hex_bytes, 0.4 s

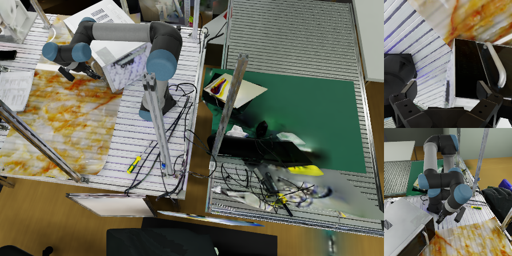R -506 1180 921, 33 90 30, -72 3 70, 85. Camera 1472, 0 89 45, 100 0 0

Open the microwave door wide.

6F7C7782281E9F391C000
